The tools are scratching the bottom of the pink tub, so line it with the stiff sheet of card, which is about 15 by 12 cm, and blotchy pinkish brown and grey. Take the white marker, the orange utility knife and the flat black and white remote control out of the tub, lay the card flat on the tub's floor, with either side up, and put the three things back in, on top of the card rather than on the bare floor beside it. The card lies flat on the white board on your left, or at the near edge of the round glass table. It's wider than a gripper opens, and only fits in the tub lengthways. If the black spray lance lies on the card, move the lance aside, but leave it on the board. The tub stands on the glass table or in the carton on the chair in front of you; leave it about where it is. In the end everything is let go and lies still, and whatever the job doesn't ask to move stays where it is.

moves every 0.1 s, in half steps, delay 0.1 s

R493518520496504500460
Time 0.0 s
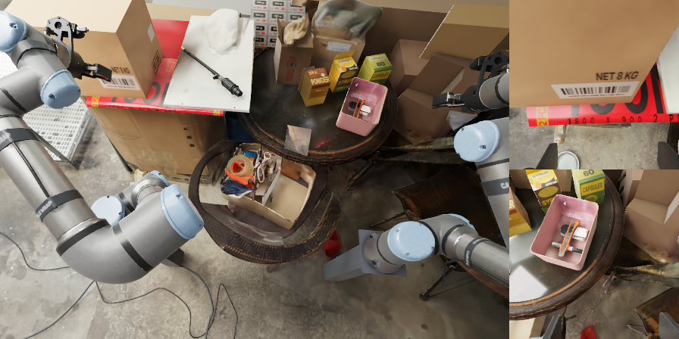C563 R648665389504588547599501490087 L378662411503588548600501491088

R486536543490506503460
R476566581482512505460
R466592612476516505490
R457614642470520508469
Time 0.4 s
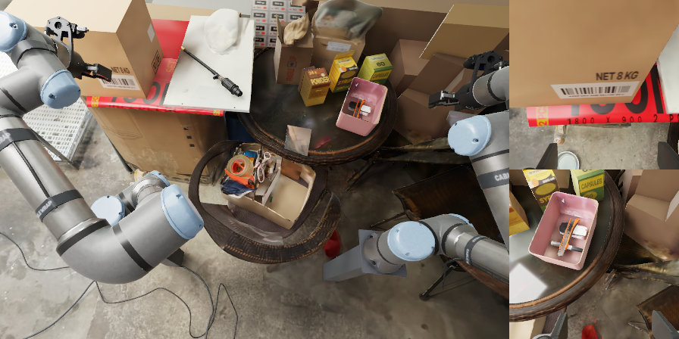C563 R646669394505590543599501488070 L378662411503588548600501491088

R452630663464522510485
R447642675462524510500
R445650683460526510500
R443654685460528510500
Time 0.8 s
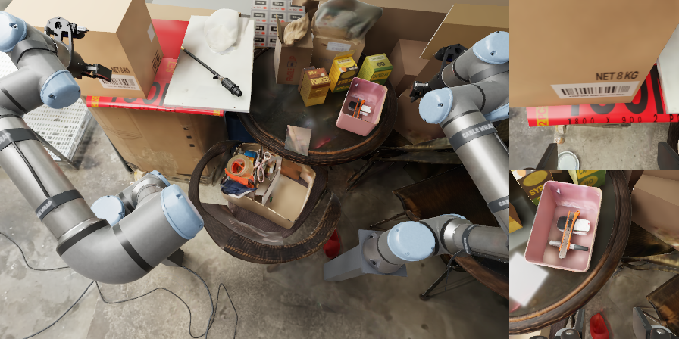C563 R641683412504595530598502479047 L378662411503588548600501491088

R443656687460528510500
R445656683460526510500
R447658677462524510500
R452660661468520508500
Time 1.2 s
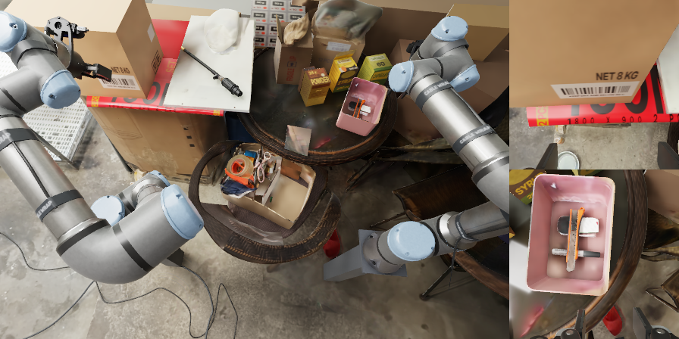C563 R634701434503599514595502468047 L378662411503588548600501491088

R457662646474516507500
R464658622482512505500
R469654604490508503500
R476634581494504502500
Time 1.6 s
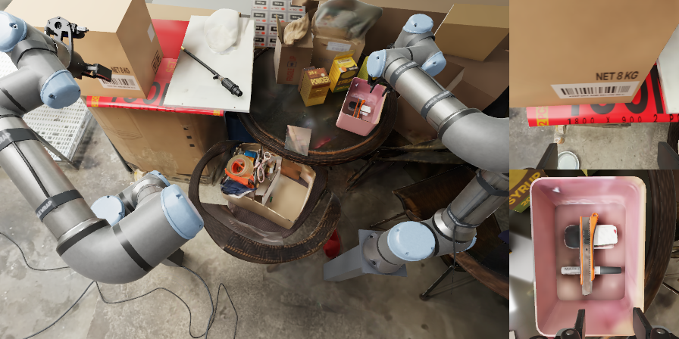C563 R628720452500600502592500461047 L378662411503588548600501491088

R481616563
R486582543
R491552526
R495528514
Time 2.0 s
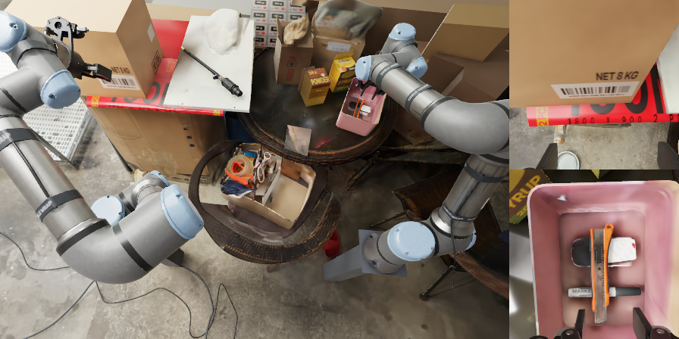C563 R626734460500600500592500460047 L378662411503588548600501491088

R496514508
R498506504
R498502504
hold
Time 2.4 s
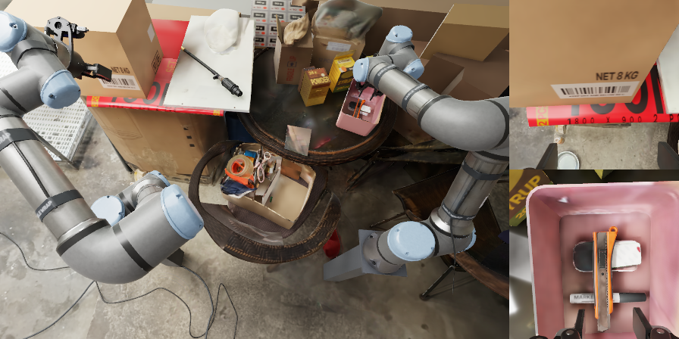C563 R626737462500600500592500460047 L378662411503588548600501491088

hold
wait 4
R500524498
R502550500
R502582502
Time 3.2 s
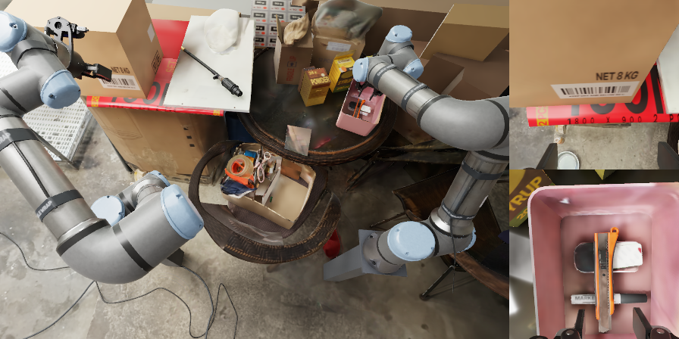C563 R625737462500600500592500460047 L378662411503588548600501491088

R502608502
R502612502
R502610502500498498500
R502596500
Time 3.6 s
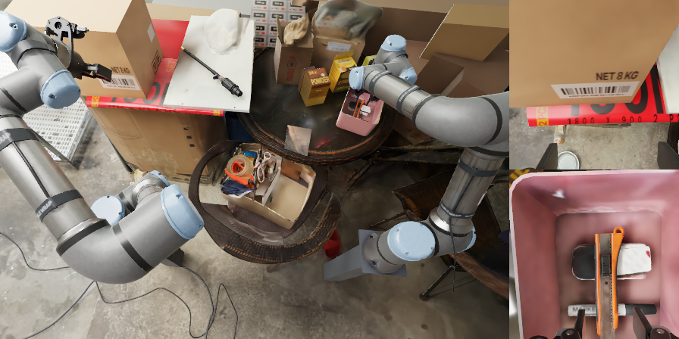C563 R625748462500600500592500460047 L378662411503588548600501491088

R502584500
R502568500
R502556500
R502542498
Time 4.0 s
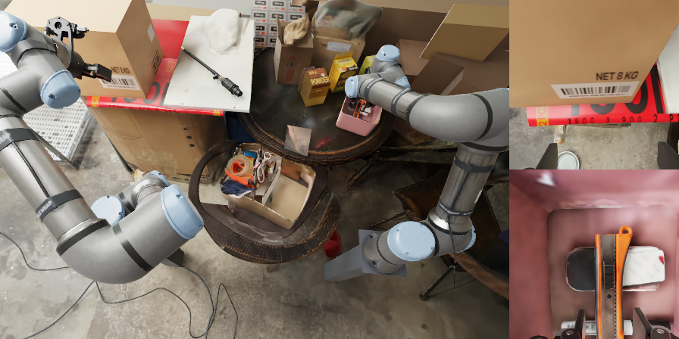C563 R625758463500600500592500461047 L378662411503588548600501491088

R502532498
R502522498
R502514498
R502508500500500500460
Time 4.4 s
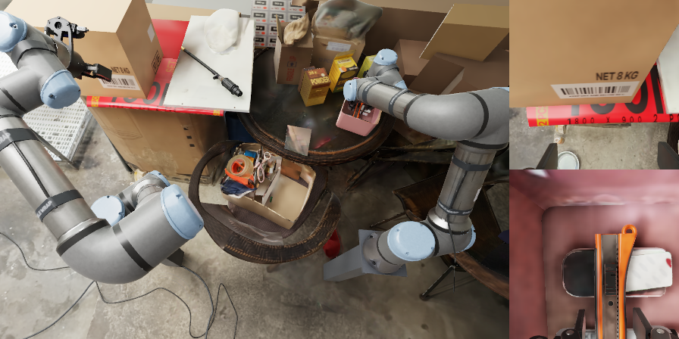C563 R626762463500600500592500461047 L378662411503588548600501491088

R502504500500500500460
R502502500500500500460
hold
R502500500500500500463
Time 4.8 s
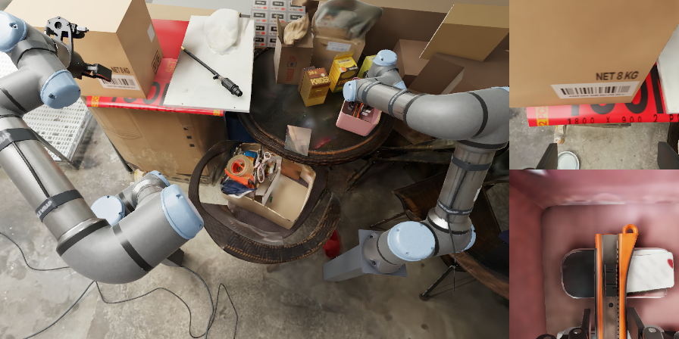C563 R626762463500600500592500461032 L378662411503588548600501491088

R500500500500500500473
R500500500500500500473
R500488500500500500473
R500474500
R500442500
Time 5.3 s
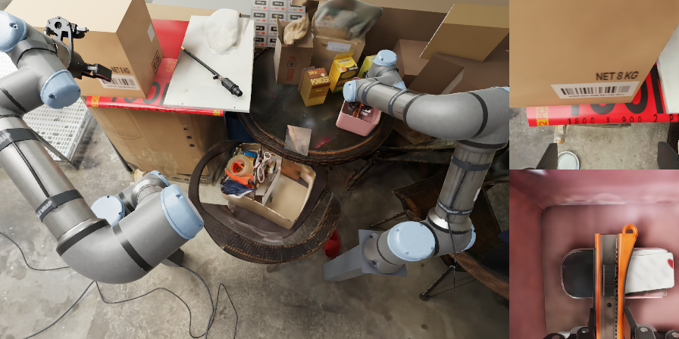C563 R626763462500600500592500461027 L378662411503588548600501491088

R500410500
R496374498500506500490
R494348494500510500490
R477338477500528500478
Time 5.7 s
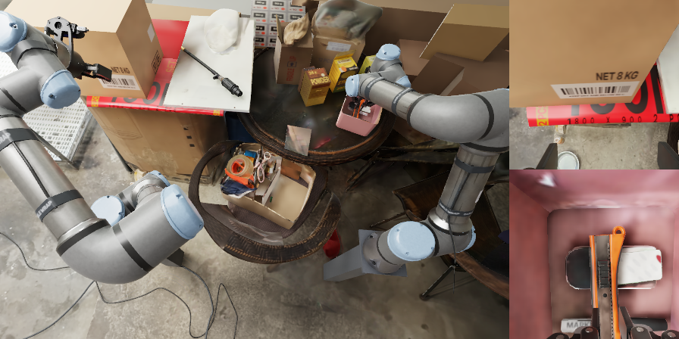C563 R626754462500600500592499460018 L378662411503588548600501491088

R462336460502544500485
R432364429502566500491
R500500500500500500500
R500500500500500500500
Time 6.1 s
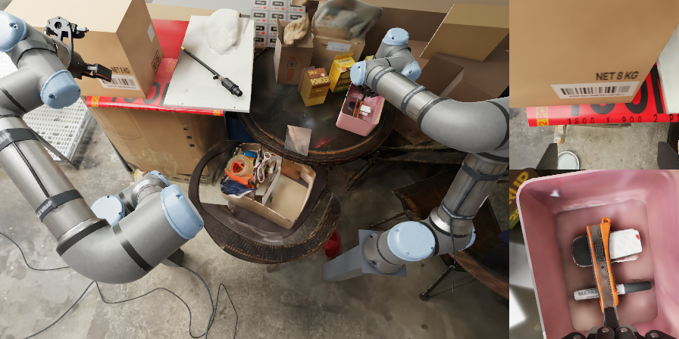C563 R622736458500600500584500446000 L378662411503588548600501491088

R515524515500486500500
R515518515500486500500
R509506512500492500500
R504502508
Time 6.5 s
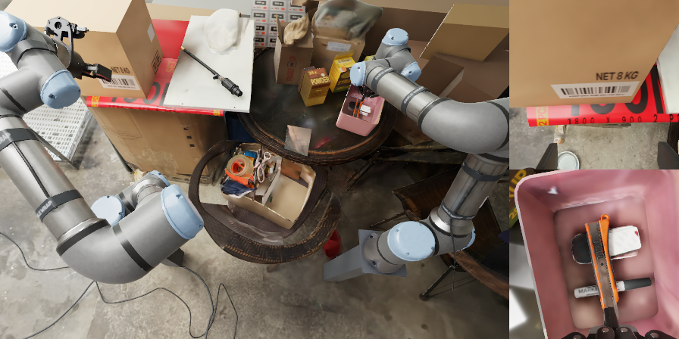C563 R623737459501600499585499448000 L378662411503588548600501491088

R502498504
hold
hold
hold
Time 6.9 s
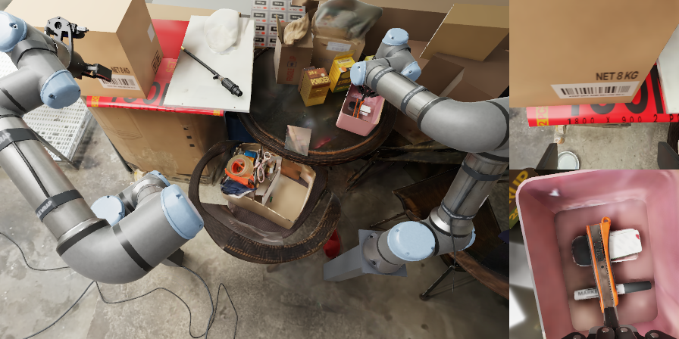C563 R623738459501600500586499449000 L378662411503588548600501491088

hold
hold
R502518506502494502540
R506534510502488502540
R511556515502480504540
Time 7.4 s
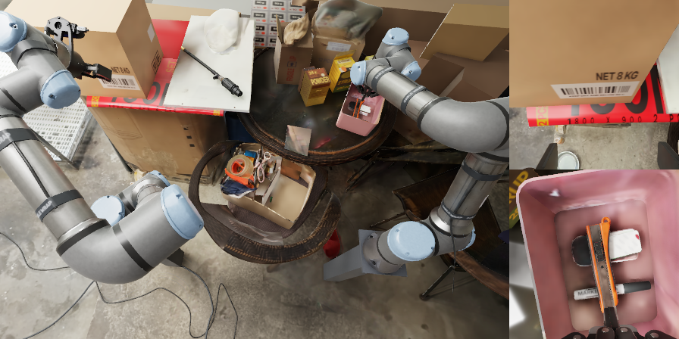C563 R623738459500600500586499450000 L378662411503588548600501491088

R513576517502476506540
R515586519502472506537
R515592521502470506522
R513594517502476506507
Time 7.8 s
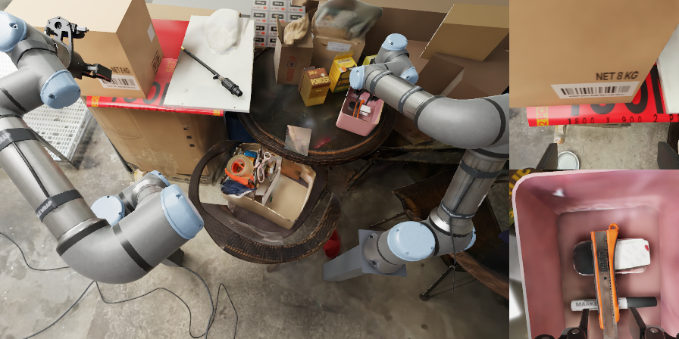C563 R625745462499600501591502458040 L378662411503588548600501491088

R509594512502482504507
R504586506500488502500
R502580502500494502500
R500566500
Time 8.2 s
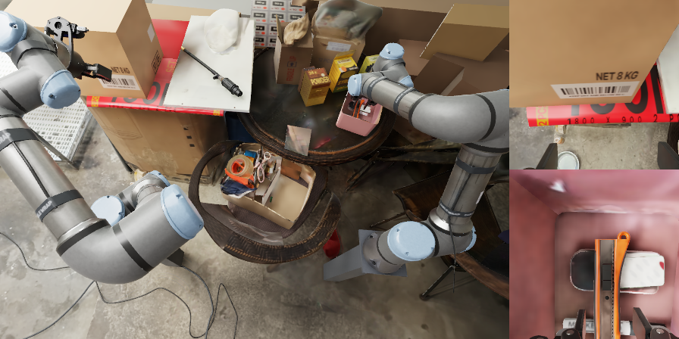C563 R626756463497600501594503466046 L378662411503588548600501491088

R500554500
R500540500
R500530498
R500520498
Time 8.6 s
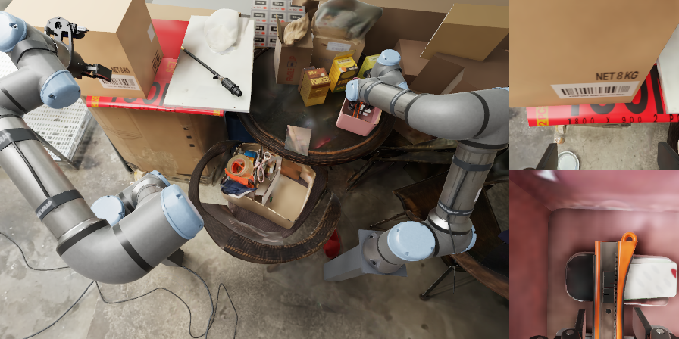C563 R626763464497600501594504467046 L378662411503588548600501491088

R500514498
R500508498500500500460
R500504498500500500460
R500502498500500500460
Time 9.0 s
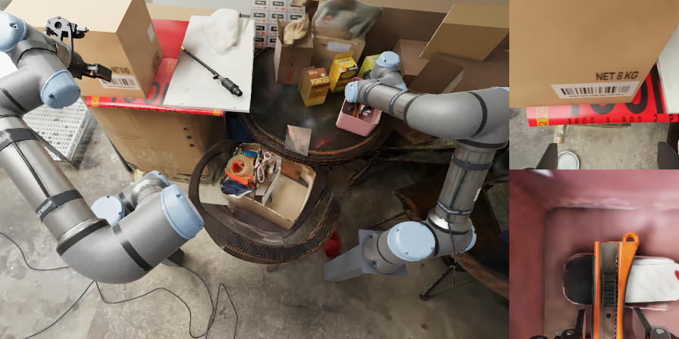C563 R626764464497600501594504467046 L378662411503588548600501491088

R500502498
R498502498500500500463
R498500500500500500472
R498500500500500500472
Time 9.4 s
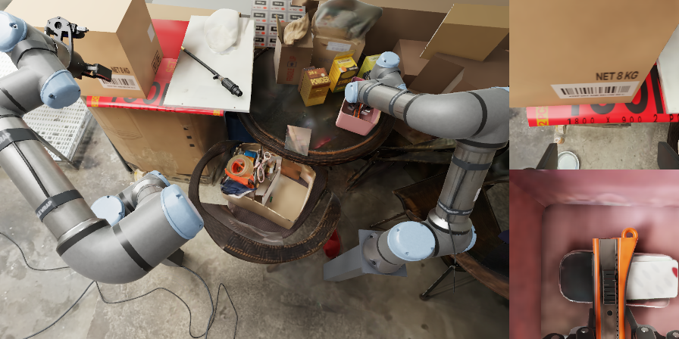C563 R626765464497600501594504467027 L378662411503588548600501491088

R498486500500500500472
R500474500
R500438500
R498404502
R496368498500504500490
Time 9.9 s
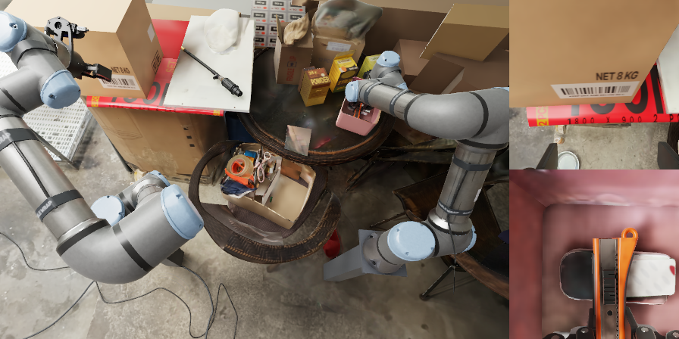C563 R626762463497600501594504467027 L378662411503588548600501491088

R494344496500508500490
R479334477500526500490
R464330462500544498490
R436358431500566498490
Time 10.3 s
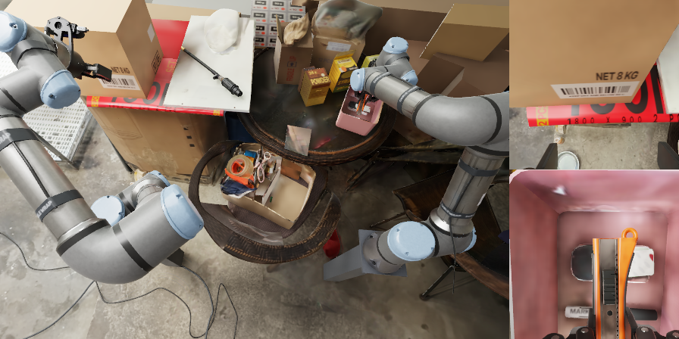C563 R625746462497600501593503462027 L378662411503588548600501491088

R415386406498584498490
R396424381498596498490
R381456364498602498490
R375480354498604498490
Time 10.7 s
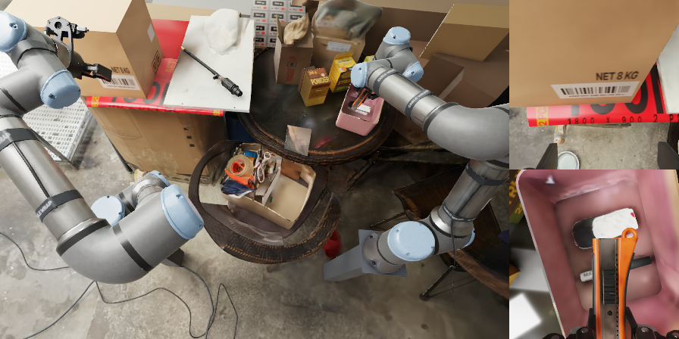C563 R616731452498600501576502435027 L378662411503588548600501491088

R372498350498606498490
R383534364498600498490
R394564377498594498490
R419602406498574498490
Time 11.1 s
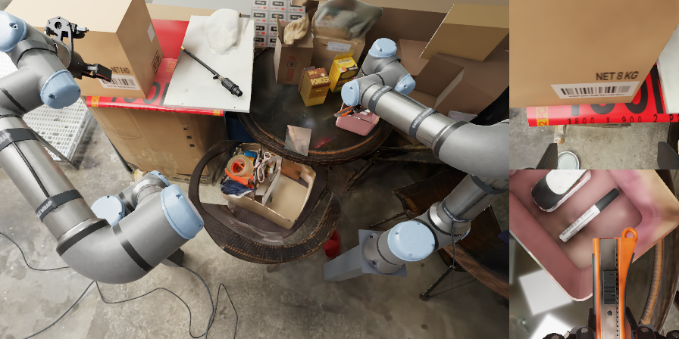C563 R601731435499600500542501409027 L378662411503588548600501491088

R440632431500556498490
R464644456500536498490
R479652475500522498490
R489638487500512500490
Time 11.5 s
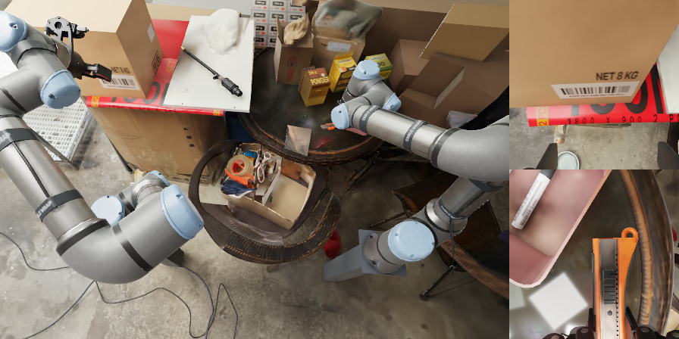C563 R593746426500600500517500401027 L378662411503588548600501491088

R496624492
R498600496
R498580498
R498558498
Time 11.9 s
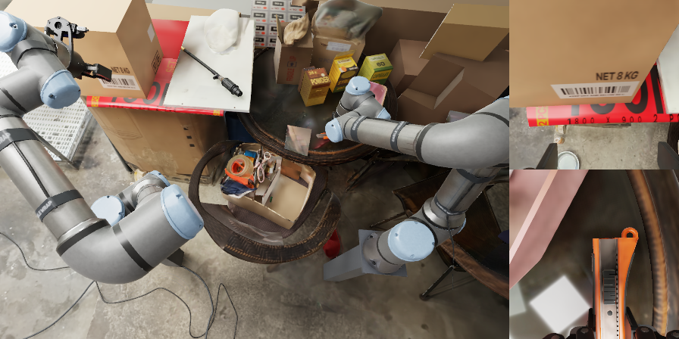C563 R592761425500600500513500401028 L378662411503588548600501491088

R498542500
R498526500
R498514500
R498506500500500500514
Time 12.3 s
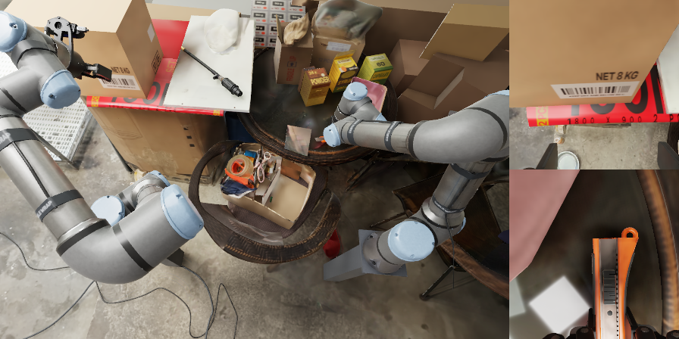C563 R592767425500600500513500401028 L378662411503588548600501491088

R498502500500500500513
R498500500500500500513
R498498500500500500513
R500498500500500500513
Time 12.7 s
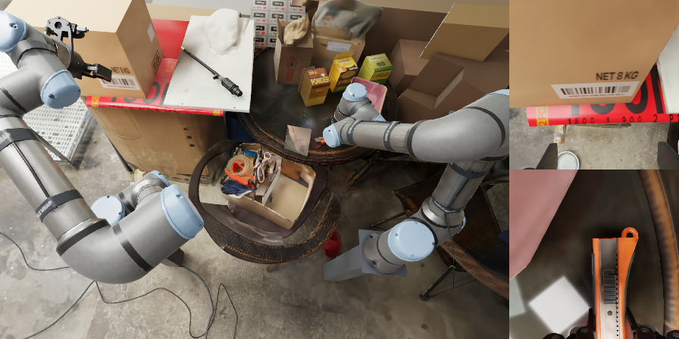C563 R592768425500600500513500401034 L378662411503588548600501491088

hold
hold
R500478500
R500460500
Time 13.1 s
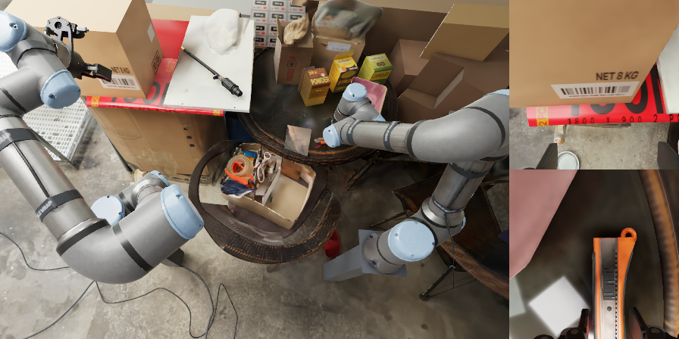C563 R592768424500600500513500401041 L378662411503588548600501491088

R500420502
R500386502
R504354506500502500500
R508332508500506500500
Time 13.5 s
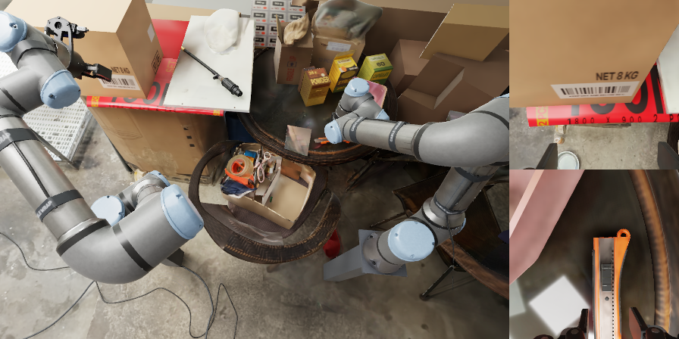C563 R592760425500600500513500401041 L378662411503588548600501491088

R527330527500516500500
R548334546498528500500
R582368578496542500500
R609402605496552500500
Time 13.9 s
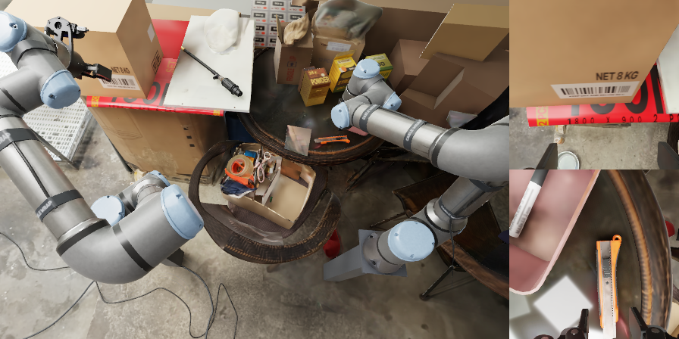C563 R594740427500600499507499400041 L378662411503588548600501491088

R632442625494560500500
R647474641494564500500
R641520633494560500500
R630558624494556502500
